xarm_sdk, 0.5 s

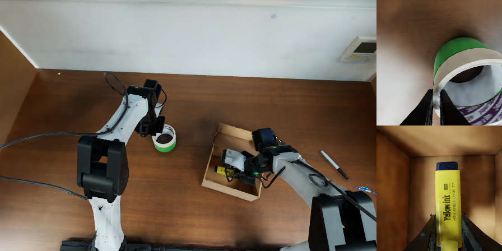R 282 -120 52, 2 47 -88, 97 -22 -10, 25. L 414 184 72, -3 1 -100, -7 -100 0, 8. Camera 69 33 848, 45 2 -89, 5 -100 0
right.set_servo_cartesian([281.5, -119.7, 51.5, -173.6, -27.7, 74.3])
right.set_gripper_position(228)
left.set_servo_cartesian([414.5, 183.8, 71.8, -179.8, 1.5, -4.2])
left.set_gripper_position(73)

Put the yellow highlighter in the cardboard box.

right.set_servo_cartesian([266.4, -122.5, 25.5, -169.6, -25.6, 72.4])
right.set_gripper_position(192)
left.set_servo_cartesian([414.7, 183.9, 71.6, -179.8, 1.4, -4.2])
left.set_gripper_position(34)
